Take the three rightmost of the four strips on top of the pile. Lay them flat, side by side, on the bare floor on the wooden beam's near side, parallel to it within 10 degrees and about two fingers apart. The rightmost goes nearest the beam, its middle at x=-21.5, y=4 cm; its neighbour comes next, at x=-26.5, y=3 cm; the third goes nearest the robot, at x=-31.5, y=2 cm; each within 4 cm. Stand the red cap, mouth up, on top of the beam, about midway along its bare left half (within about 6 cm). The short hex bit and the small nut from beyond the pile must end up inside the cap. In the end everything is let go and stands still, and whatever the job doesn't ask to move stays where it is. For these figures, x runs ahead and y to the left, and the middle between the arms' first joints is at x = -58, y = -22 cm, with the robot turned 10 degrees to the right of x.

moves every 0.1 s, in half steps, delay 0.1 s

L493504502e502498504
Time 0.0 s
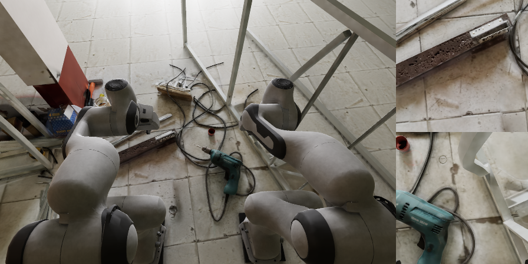C557 R567705382498600497600502504079e575617269 L437702379501600501600499506078e444617263

L473514508500498500500e508492518
L443532515500494500500e515484540
L402554522500492500500e523476570
L362584521497488500500e522466604
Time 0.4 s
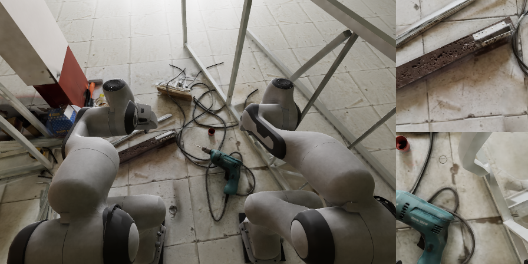C557 R567705382498600497600502504078e575617269 L434703380501600503600499508078e445617265

L328610511496486499500e512462635
L304630495493484499500e492462658
L289644470491482498500e467468670
L282654442491482498500e439478671
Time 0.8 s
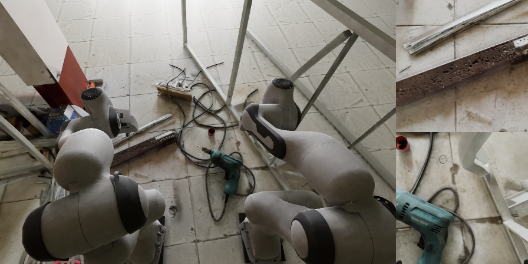C557 R567705382498600497600502504078e575617269 L409715381499600505599500516078e448613278

L285660413493482496500e411490663
L354618432494488497500e422498618
L364618414496486496500e407508602
L373618398497486497500e392516586
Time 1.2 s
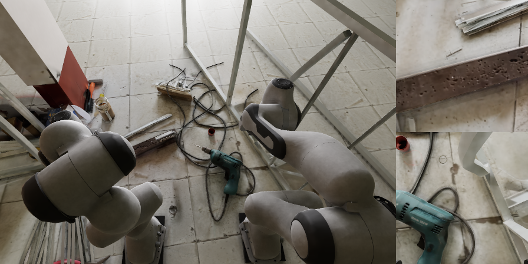C557 R567705382498600497600502504078e575617269 L379734368499600502597500525078e440611298

L368626369497484497500e376526577
L374634345497484497500e363534565
L396630344494486497500e362540550
L425616362497488497500e373542533
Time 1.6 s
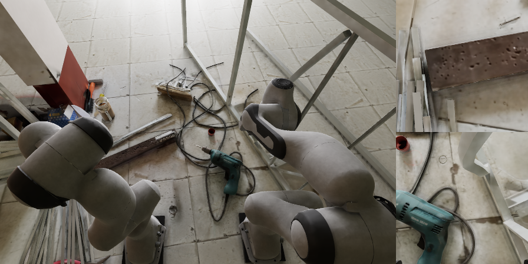C557 R567705382498600497600502504078e575617269 L361749349498600502594501533078e426613306

L451596396498490496500e392540518
L473568438498494496500e421532512
L486542477e450522511
L493524502
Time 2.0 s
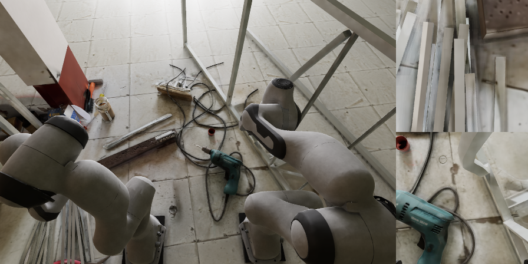C557 R567705382498600497600502504078e575617269 L353761330499600500592501539078e413617308

L496516510
L498514509
L499514504
L497514500
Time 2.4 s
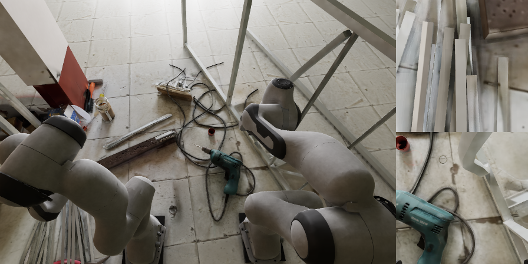C557 R567705382498600497600502504078e575617269 L353762331499600500593501538078e411618309

L497510497
L497506497
hold
hold
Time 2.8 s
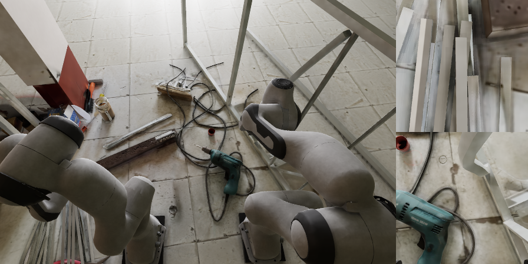C557 R567705382498600497600502504078e575617269 L353764331500600500592500538078e409619310

L500496500
L501496501
L503496500
L503496500
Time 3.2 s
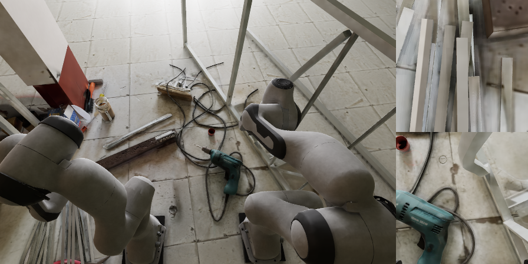C557 R567705382498600497600502504078e575617269 L352764331500600500592500538078e409619310

L501496499
L501496499
L501496499
L501496499
L501496499
L501496499
L501496499
L501496499
L501496499
L501496499
L501496499
L501496499
L507496490501500501460
L510498480500500500460
L523500451500500500461
L535502426500500500483
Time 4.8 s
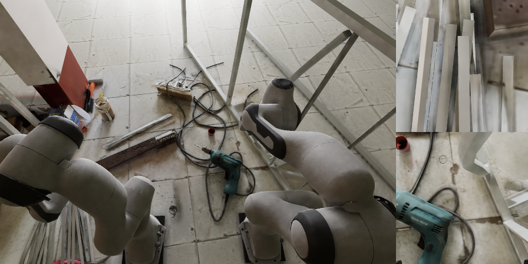C557 R567705382498600497600502504078e575617269 L352764330500600500592500538029e409619309

L551502390
L563502365
L571500348
L575498344
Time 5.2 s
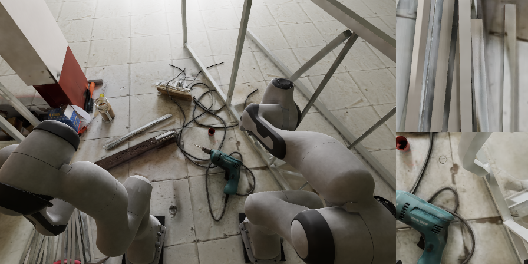C557 R567705382498600497600502504078e575617269 L358766314501600500593499538022e411618304

L573498345
L572498349
L564504367
L555510386
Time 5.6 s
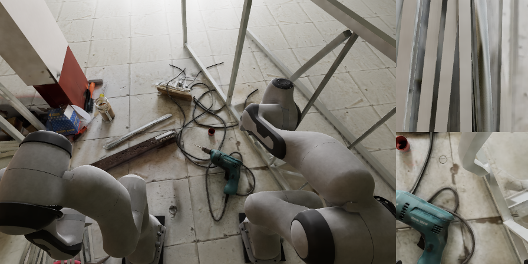C557 R567705382498600497600502504078e575617269 L368766290500600500593499538022e414616295

L543524417
L530536443
L518544471
L511554485
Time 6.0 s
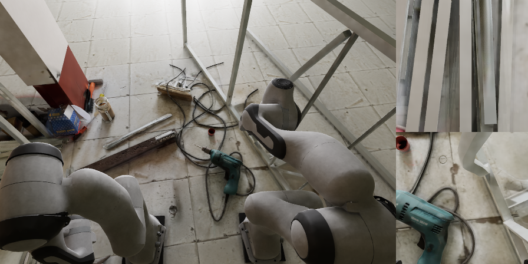C557 R567705382498600497600502504078e575617269 L375767275499600500592501539022e414616288

L506548500
L500540506
L495532506
L490524505
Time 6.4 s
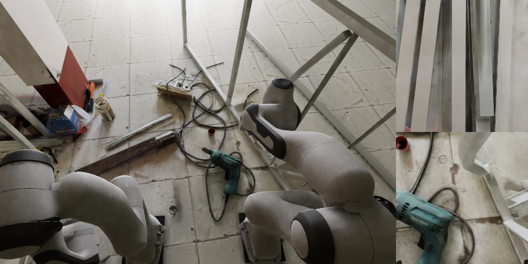C557 R567705382498600497600502504078e575617269 L378771273499600499592501539022e409618285

L489522503
L492520503
L496518504
L499514504
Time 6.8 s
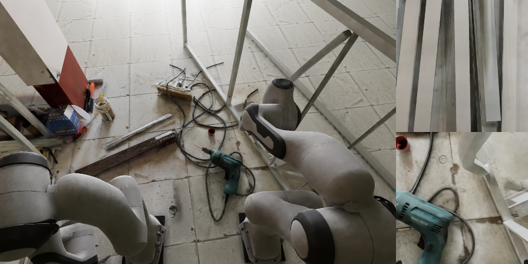C557 R567705382498600497600502504078e575617269 L376772273499600500593501537022e407620284

L502508504
hold
L500496500
L500492500
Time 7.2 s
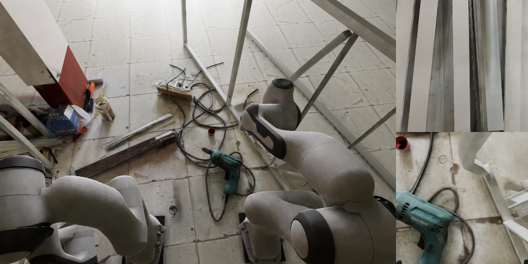C557 R567705382498600497600502504078e575617269 L376775274500600501593499538022e404621283

L500492500
L500492500
L500492500
L500492500
L500492500
L500492500
L500492500
L500494500
L503494500
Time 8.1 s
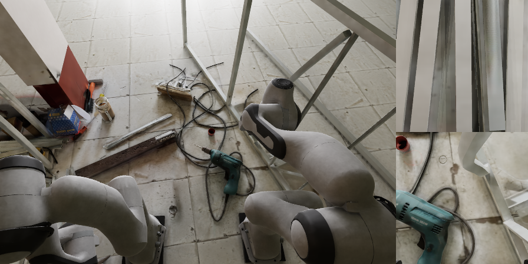C557 R567705382498600497600502504078e575617269 L376774274500600500592500538022e404621283

L504496501
L507498501
L509500502
L507500501
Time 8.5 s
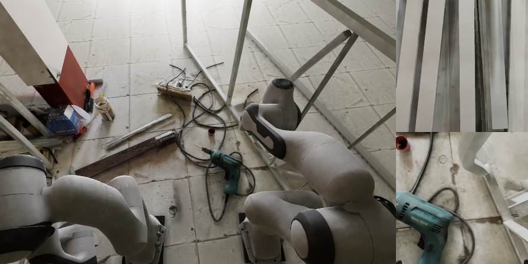C557 R567705382498600497600502504078e575617269 L375774274499600500592501538022e405621284

L504500501
hold
hold
hold
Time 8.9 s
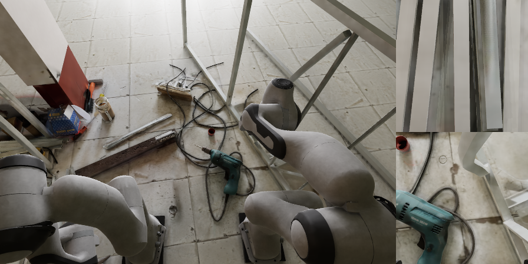C557 R567705382498600497600502504078e575617269 L376774274500600500592500538022e405621284

L499504499500498500496
L499508499
L499514499
L499518499
L499522499
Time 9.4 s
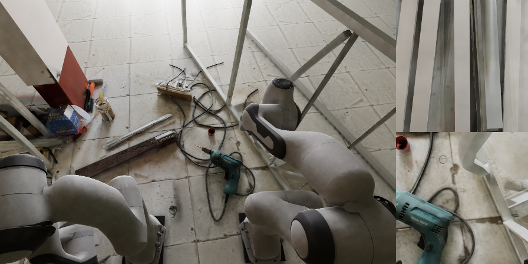C557 R567705382498600497600502504078e575617269 L376774274500600500592500539017e405621284

L499526499
L499530499
L499536499
L499540499
L499542499
L496540499
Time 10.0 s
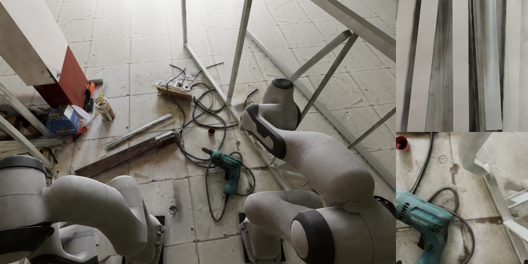C557 R567705382498600497600502504078e575617269 L377774274500600500592500539017e404621283

L494536497
L491532498
L490530496
L488528495
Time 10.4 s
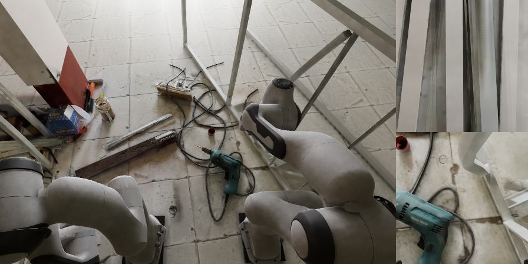C557 R567705382498600497600502504078e575617269 L377776274500600500592500539017e402623283

L488528495
L494528497
L503528500
L509522502
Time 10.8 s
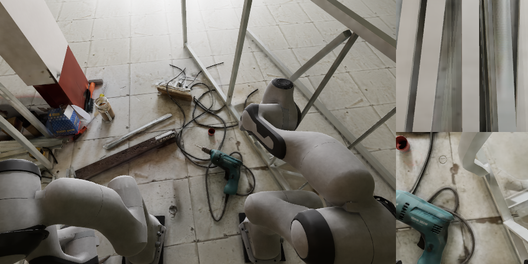C557 R567705382498600497600502504078e575617269 L375777273498600500592502539017e401624282

L510518504
L513516504503500494500
L513516504503500494500
L513506504503500494500
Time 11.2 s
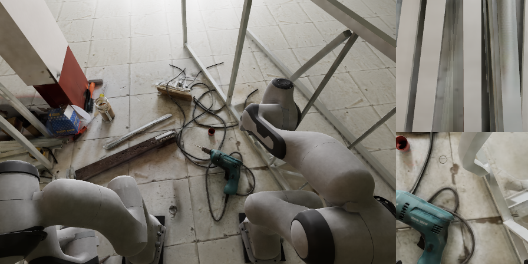C557 R567705382498600497600502504078e575617269 L374777273497600499592503539017e400624282

L514494505503500494500
L514494505503500494500
L514494505503498494500
L514494505503498494500
L514494505503500494500
L514494505503500494500
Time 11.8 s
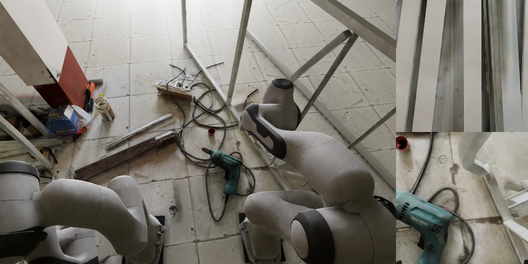C557 R567705382498600497600502504078e575617269 L374777273497600500592503539017e400624281

L514494505503500494500
L514494505503500494500
L514494505503500494500
L514490505503500494500
L514484505503500494500
L516484506503500494500
L517486505503500494500
L517486505503500494500
L517486505503500494500
L517486505503500494500
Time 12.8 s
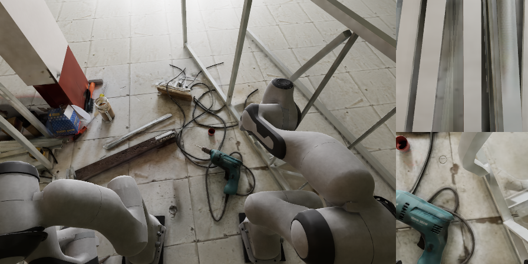C557 R567705382498600497600502504078e575617269 L374777273497600500592503539017e400624281

L517486505501500493500
L516486506
L512486505
L509488502
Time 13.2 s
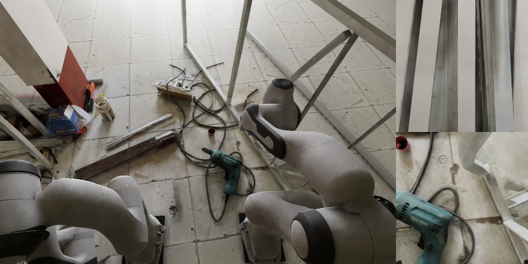C557 R567705382498600497600502504078e575617269 L376776274501600501592499539017e401623282

L506490503
L503494503
hold
hold
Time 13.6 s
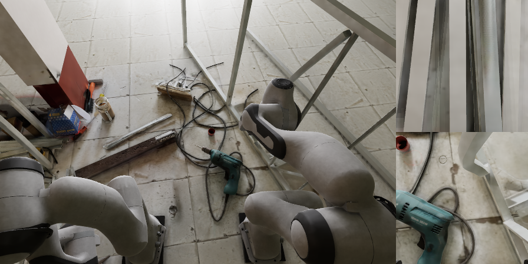C557 R567705382498600497600502504078e575617269 L377775274501600501592499538017e403622283

L498502496
L498502496
L498502496
L499502499
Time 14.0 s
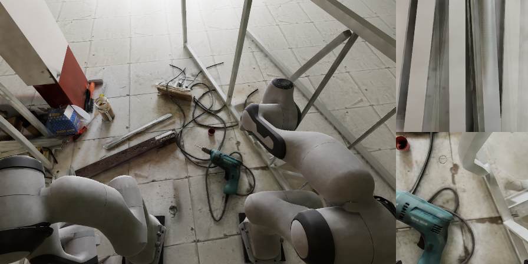C557 R567705382498600497600502504078e575617269 L377775274501600501592499539017e404622283

L499502499
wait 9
L500506500
L501510501
L501514501
L503520500
L504524501
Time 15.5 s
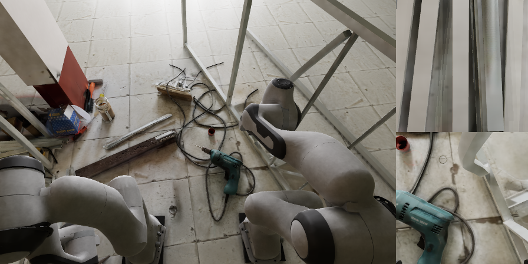C557 R567705382498600497600502504078e575617269 L376775274500600500592500539017e403622283

L504528501
L504530501
L501530501
L500526500
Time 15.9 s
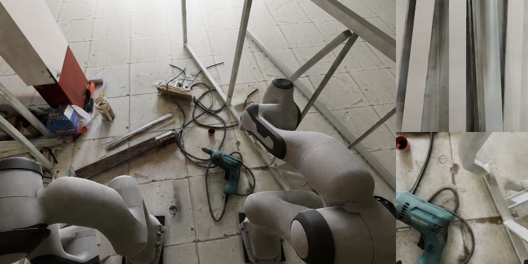C557 R567705382498600497600502504078e575617269 L377776274499600500592501539017e402623283

L497522500
L497518500
L497518500
L497518500
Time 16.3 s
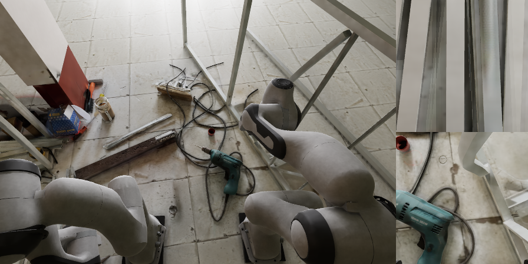C557 R567705382498600497600502504078e575617269 L377777274500600500592500539017e400624282

L497516500
L499516501
L499514501
L500514500
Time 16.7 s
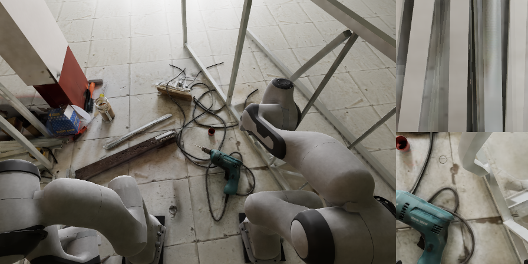C557 R567705382498600497600502504078e575617269 L377777274499600500592501539017e400624282

L499514501505500488500
L497514500509502481500
L497514500513502471500
L497512500515502465500
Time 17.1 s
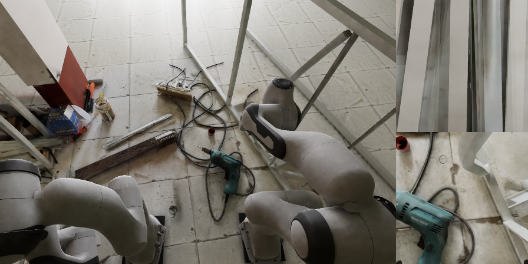C557 R567705382498600497600502504078e575617269 L377777274503600501592497539017e400624282

L497512500513502474500
L497514500508502483500
L500514500505502491483
L501514501504502493483
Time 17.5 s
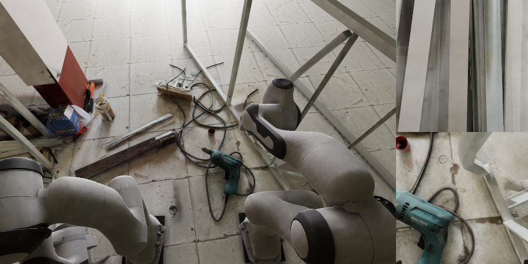C557 R567705382498600497600502504078e575617269 L376777274513599505591486538010e402622283

L504514501504502493500
L504512501504500493500
L504512501503500494500
L504512501503500494500
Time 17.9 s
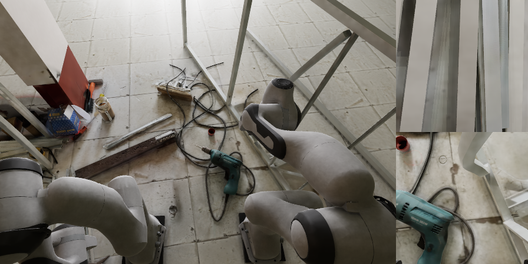C557 R567705382498600497600502504078e575617269 L376777274514599506591485538000e402623282

L504512501503500494500
L504512501503500494500
L504512501503500494500
L504512501503500494500
L504512501503500494500
L504512501503500494500
L504512501503500494500
L504512501503500494500
L504502501503500494500
L504492501503500494500
L504486501503500494500
